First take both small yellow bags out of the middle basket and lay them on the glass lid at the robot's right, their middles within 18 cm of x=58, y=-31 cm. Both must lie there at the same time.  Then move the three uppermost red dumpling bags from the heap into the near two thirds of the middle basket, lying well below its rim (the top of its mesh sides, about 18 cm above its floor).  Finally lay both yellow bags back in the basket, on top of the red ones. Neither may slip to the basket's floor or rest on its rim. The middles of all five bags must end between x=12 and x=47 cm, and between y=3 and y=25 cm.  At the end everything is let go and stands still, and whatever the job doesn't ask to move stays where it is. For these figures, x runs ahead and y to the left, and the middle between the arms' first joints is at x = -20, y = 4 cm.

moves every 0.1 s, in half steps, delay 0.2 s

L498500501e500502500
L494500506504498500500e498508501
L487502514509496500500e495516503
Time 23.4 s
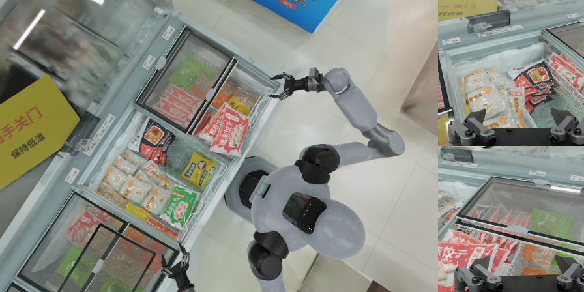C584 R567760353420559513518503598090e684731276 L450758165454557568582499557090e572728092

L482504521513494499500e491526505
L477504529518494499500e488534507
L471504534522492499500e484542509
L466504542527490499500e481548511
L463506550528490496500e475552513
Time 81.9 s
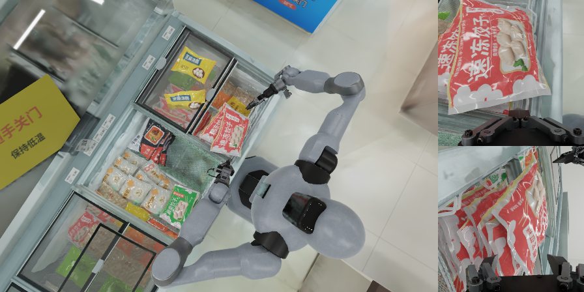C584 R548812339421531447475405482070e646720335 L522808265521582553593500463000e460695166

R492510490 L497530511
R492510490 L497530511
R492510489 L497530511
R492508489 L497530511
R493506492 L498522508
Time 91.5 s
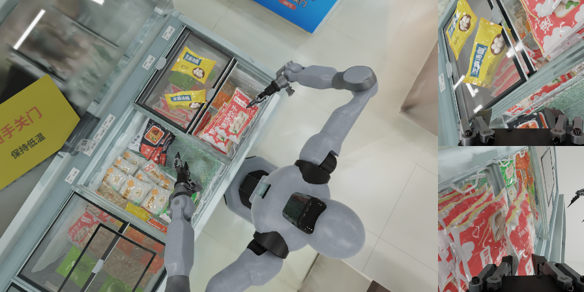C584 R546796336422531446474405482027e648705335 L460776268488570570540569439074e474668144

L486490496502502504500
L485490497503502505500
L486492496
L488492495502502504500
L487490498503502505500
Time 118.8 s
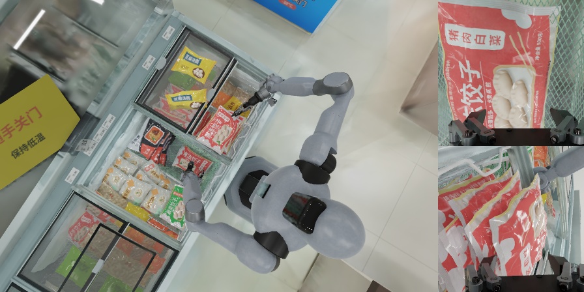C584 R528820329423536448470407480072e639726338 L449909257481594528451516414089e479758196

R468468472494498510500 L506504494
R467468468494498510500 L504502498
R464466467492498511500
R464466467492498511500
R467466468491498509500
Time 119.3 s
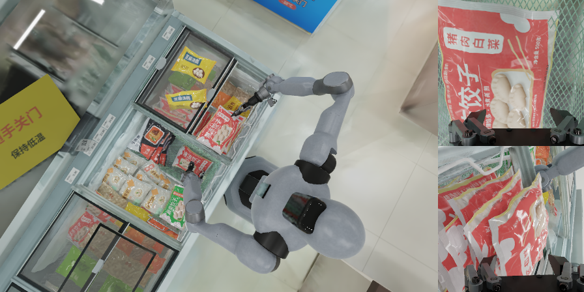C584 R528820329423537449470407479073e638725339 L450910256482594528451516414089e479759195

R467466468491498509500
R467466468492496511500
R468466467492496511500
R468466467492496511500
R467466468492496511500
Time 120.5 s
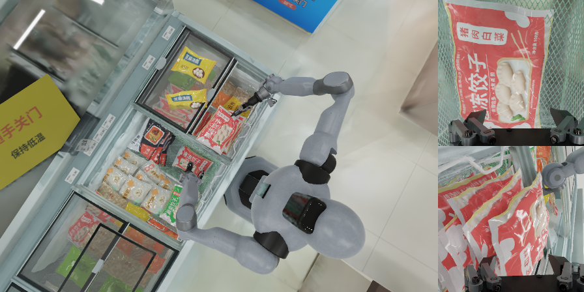C584 R527820329423537449469407478073e638725339 L449897255480594526453515413089e471748190

R465466469492498511500 L507378508
R467466468492496511500 L508378507
R467466468492496511500 L507378505e479402475
R467466468492498511500 L505378504e486402474
R467466468492498511500 L502380504502498499500
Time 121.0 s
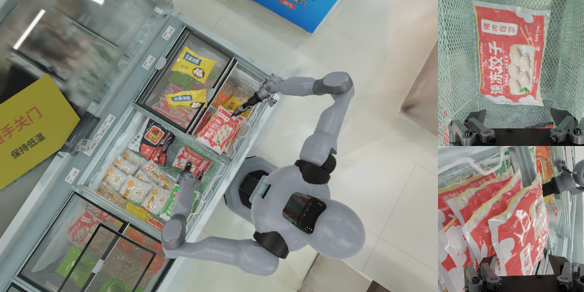C584 R527820329423537449469407479073e638725339 L450865255481594527453515413089e461722179

R467466468492498511500 L505384504505496497500
R467466468492496511500 L507390512514490492500
R468466467492496511500 L506394515520482487500
R468466467492496511500 L504400516524478485500
R467466468492498511500 L505400522525478484500
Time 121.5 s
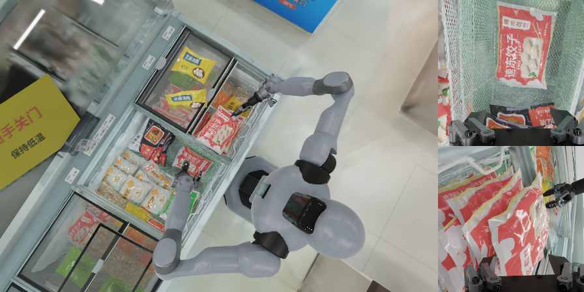C584 R527820329423537449469407479073e638725339 L451837256484594531459522411089e459703168

R467466468492498511500 L505400522525476484500
R468466467491496512500 L505398522526476486500
R468464467491496512500 L504398520528476485500
R467466468492498511500 L504400520527476483500
R468468470492498511500 L502400520526476486500e524482444
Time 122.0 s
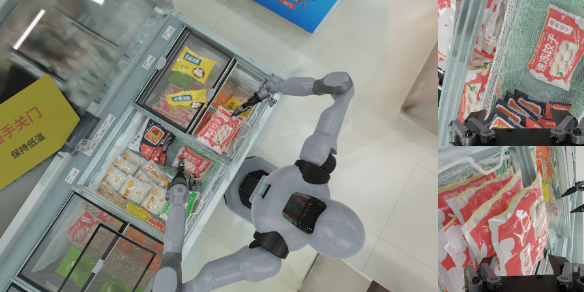C584 R527820329423537449470407479074e638725339 L452813259488587548485546412089e463697148

R467466468491498509500 L504400520526476486500e525484445
R468466467491498509500 L505402518525476484500
R468466467492496511500 L503400519526476486500
R468464467492496511500 L504398520526478486500
R469466469491496512500 L506400519526478486500
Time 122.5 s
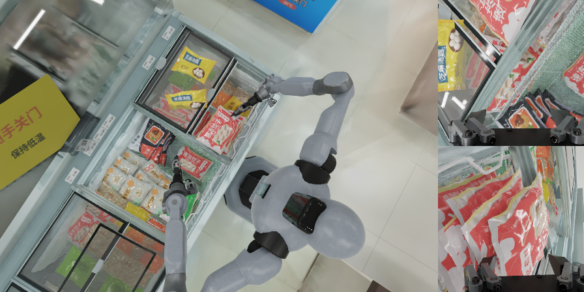C584 R527820329423538449469407479074e638725339 L453789263488576564513565425089e469695133

R468466470491498512500 L501428513520484491500
R468466470492498511500 L505458509511492496500
R468468470492498511500 L502482504
R467466468492498511500 L500490504
R467466468492498511500 L499494503
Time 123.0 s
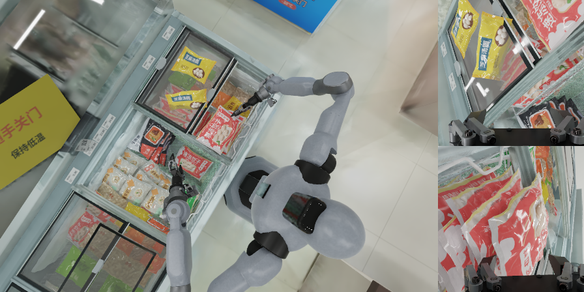C584 R527820329423537449470407479074e638725339 L453773266485567573529573439089e474696125

R468466467491496509500 L499496503
R469466469491496509500 L499496503
R468466470492498511500 L499496503
R466466471492498511500 L499496503
R468466470492498511500
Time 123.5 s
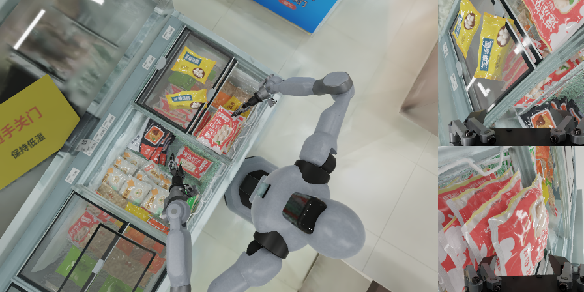C584 R527820329423537449469407479074e638725339 L453772266485566573529574439089e474696125

R468466470492498511500
R468466470492498511500
R470468471492496511500
R473472472491496509500
R474474473491498509500
R476476477492498511500
R477478479492498511500
R480482479493498508500
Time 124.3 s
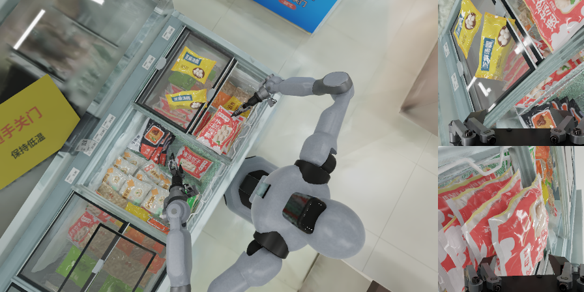C584 R527820329423537448470407479074e638725339 L453772266485566573529574439089e474695125

R481484478493498508500
R482486480493498508500
R485488481495498507500
R486490483496498505500e487502505
R486490483496498505500e488500507
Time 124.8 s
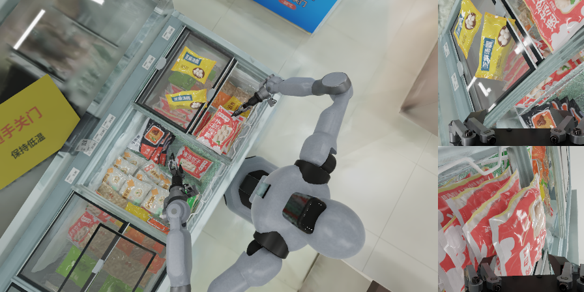C584 R528820329422534448472406480074e638726339 L453772266485566573529574439089e474695125

R489492483496498505500
R489490483496498505500
R487490484496498505500
R487490484
R487490484
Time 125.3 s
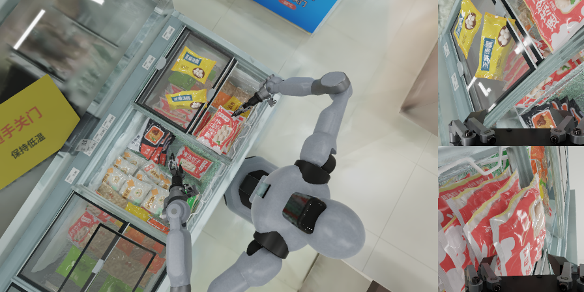C584 R528821329421533448473406481073e637726339 L453772266485566573529574439089e474695125

R486490483
R486490483
R486490483
R486490483
R492492493
R499494503
R504496511
R509498520
R511502524
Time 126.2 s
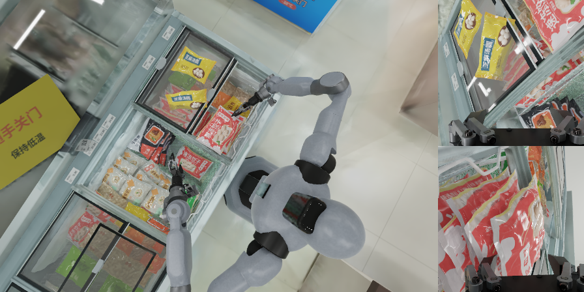C584 R528820330421531447474405482072e636727339 L453772266485566573529574439089e474695125

R510506518
R500504512
R492502511
R489502513
R490500515
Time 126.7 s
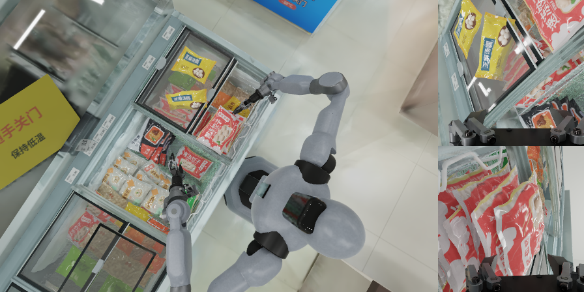C584 R529820334421530447475405483071e635728339 L453772266485566573529574439089e474695125

R489500513e483498507
R491500512e483496507
R494502510
R496502509
R497502506
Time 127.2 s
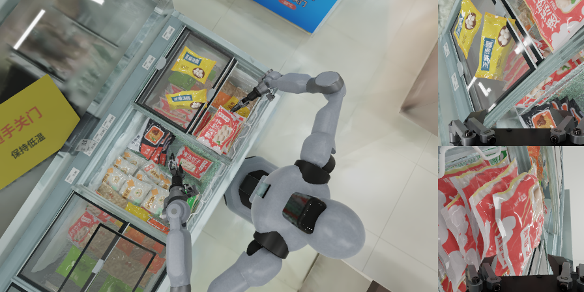C584 R526820337421530446475405483071e632729341 L453772266485566573529574439089e474695125

R496502505
R495502503
R493502504
R493502504e485494506
R491502505e483494507
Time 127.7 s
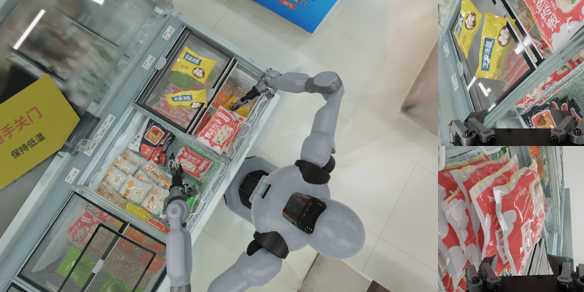C584 R525821339421530447475405483071e630730341 L453772266485566573529574439089e474695125

R494502506
R494502506
R494502506
R493502504
R495500503
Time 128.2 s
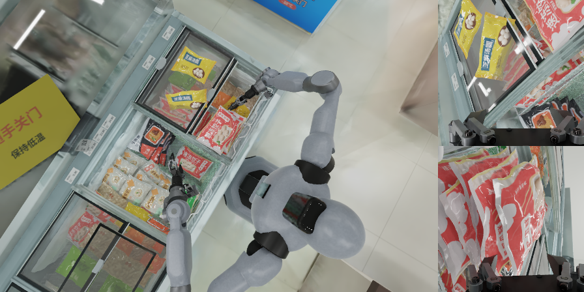C584 R523821340421530447475405483071e627730342 L453772266485566573529574439089e474695125

hold
Re493492504
Re493492504
hold
hold
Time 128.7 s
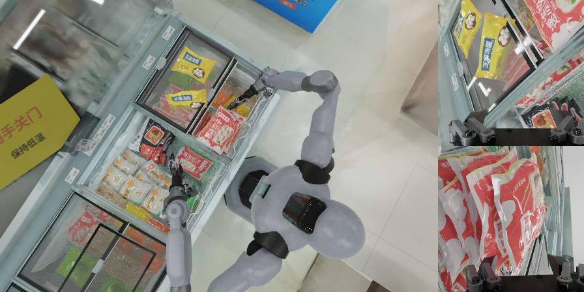C584 R522821341421530446475405483071e626730342 L453772266485566573529574439089e474695125

hold
hold
hold
hold
hold
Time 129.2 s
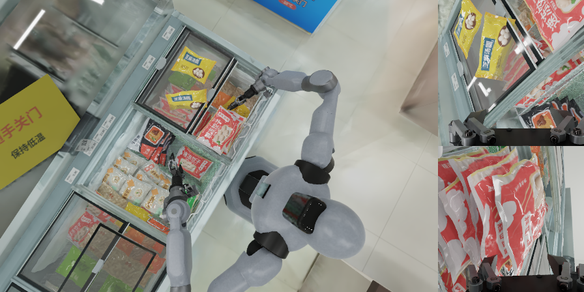C584 R522821340421531446475405483071e626730343 L453772266485566573529574439089e474695125

R497506495
R493514488
R491512480
R493510474
R491506464
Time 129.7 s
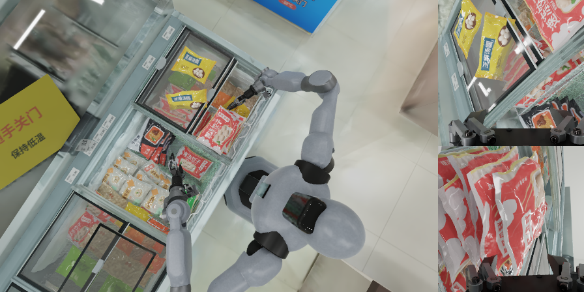C584 R521822341421530447475405482071e625730343 L453772266485566573529574439089e474695125

R490504457
R488502449496496497500
R487500443495494498500e493492504
R488496436494492501500e491492505
R489494431494492501500
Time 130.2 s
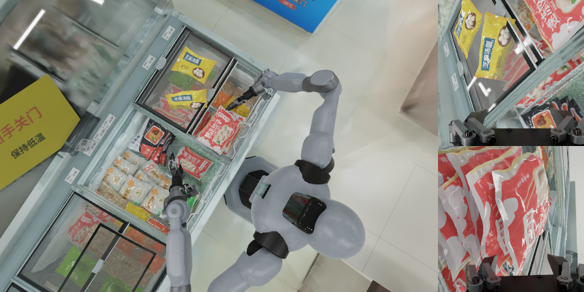C584 R520823340420533450473406480071e627729342 L453772266485566573529574439089e474695125

R490494432493492499500
R500500500500500500500
R500500500500500500500
R498504496
R501502493
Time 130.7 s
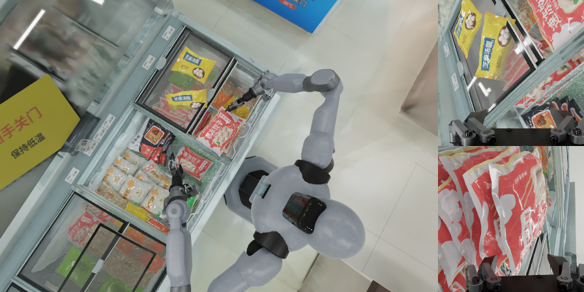C584 R519822338420533450474405480071e627727343 L453772266485566573529574439089e474695125

R501502493
R502502495
R512500500497498499500 L508510502499496494460
R521500505497496499500 L515518503496494489460
R526502511497496499500 L522524506495494487460
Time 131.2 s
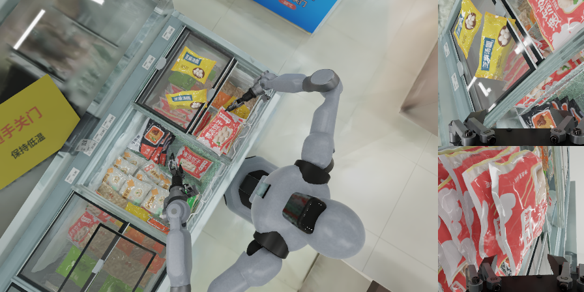C584 R519822337420532450474405481071e627727343 L453772266485566573530574439084e474695125

R529502516497496499500 L519526506495492487460
R528502517496496497500 L519526506495492487460
R525504509 L519524506497494486465
R523504501 L517524506497494486480
R527504494 L515526506495492487495
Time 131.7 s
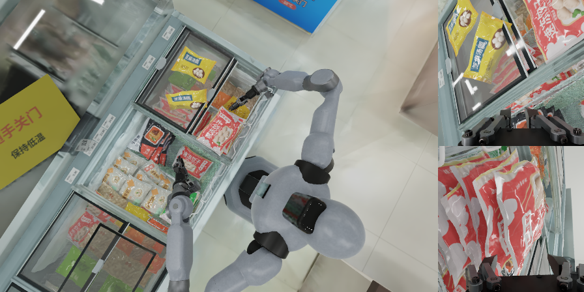C584 R524821340422531446474405483071e627727343 L458777268488571570542567439012e471696129

R527504494 L517526506496492489500
R522504495 L515520506497494490500
R519502497e497490504 L514522504496494489500
R518502495e497488504 L515522506496492489500
R516500496 L517526506495492487500
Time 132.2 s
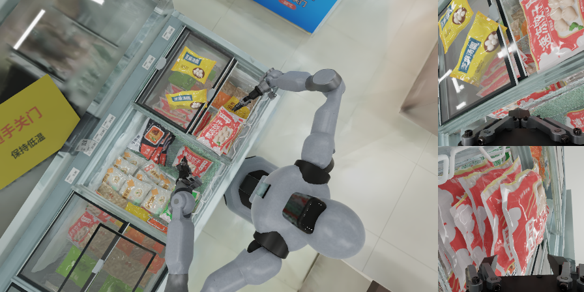C584 R529822339422531446474405483071e629726343 L463783270492574567553560440000e469697134

R514500497 L520524507497494486500
R514500497 L515524506496492489500
R518502495 L515526506496492489500
R519504494 L520524507497494486500
R518504495 L516526505495492487500
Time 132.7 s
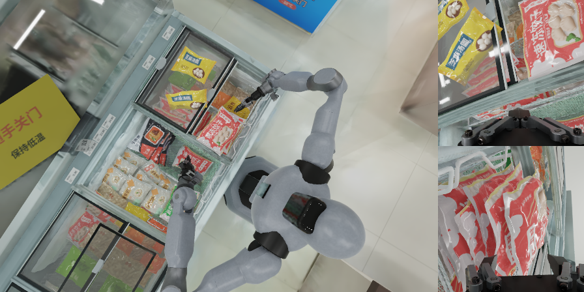C584 R532822337422531446474405482071e629724343 L467788271496577564564551442000e466699138

R518504495 L515526506495492487500
R518502495 L517524506497492486500
R516502496 L515524506495492487500e492498523
R513502495 L517526506495492487500e491496525
R513502495 L515526506496492489500
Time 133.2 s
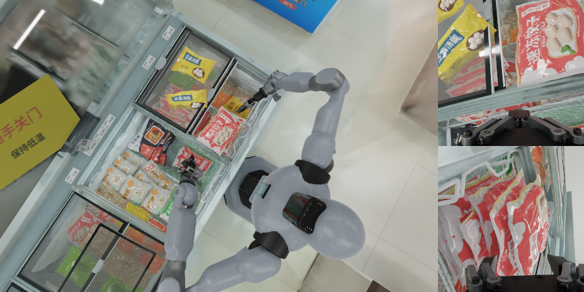C584 R535822336422531446474405483071e631723342 L471793273501579561572542445000e464701143

R514502497 L515526503496492489500
R514502497 L518528504495492487500
R514502497e496494502 L517524506495492487500
R513502495e495494503 L515524506495492487500e493498524
R511500499 L516524505498494488500e493494524
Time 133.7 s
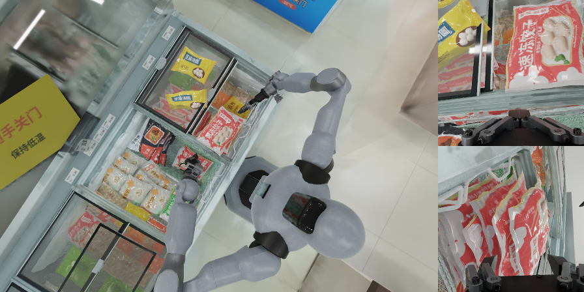C584 R538822335422531446474405483071e632722342 L476799274506581558580531449000e463702148

R511500499 L514526504496494489500
R509500500 L513526502496492489500
R508500498 L508518502496494493500
R506502499 L508516502496496493500e496496518
R505502502 L510514506498496492500e497492520
